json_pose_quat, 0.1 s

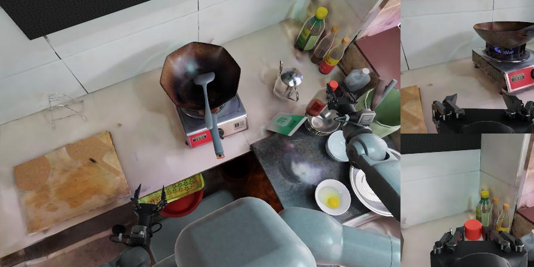R 343 -655 377, 83 -38 -41, -42 -91 0, 32. L 342 77 190, 80 -47 -37, -51 -86 0, 87. Camera 93 -4 1312, 30 -15 -94, -45 -90 0
{"right": {"position": [0.343, -0.655, 0.377], "rotation": [0.117, 0.820, -0.179, 0.530], "gripper": 0.032}, "left": {"position": [0.342, 0.077, 0.190], "rotation": [0.147, 0.798, -0.217, 0.542], "gripper": 0.087}}

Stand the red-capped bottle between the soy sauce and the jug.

{"right": {"position": [0.360, -0.683, 0.379], "rotation": [0.135, 0.811, -0.208, 0.530], "gripper": 0.000}, "left": {"rotation": [0.147, 0.798, -0.217, 0.543], "gripper": 0.089}}
